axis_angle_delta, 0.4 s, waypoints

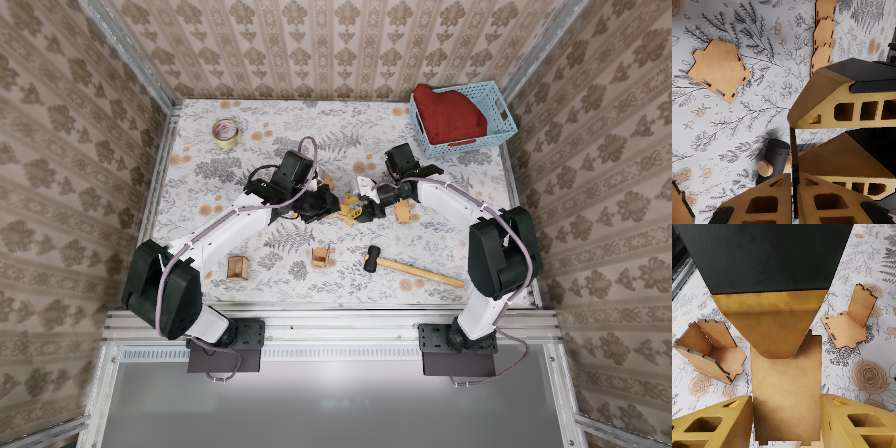R 321 -15 119, -18 86 -48, 98 18 -5, 32. L 312 19 139, 12 -69 -71, 14 -70 70, 2. Camera 23 21 850, 33 0 -94, 2 -100 1

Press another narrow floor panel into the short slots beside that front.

right position: -0.1 0.0 0.0; rotation: 0.37 0.56 0.74 0.5; gripper: 4.6
left rotation: 0.47 -0.51 -0.72 0.3; gripper: 0.0
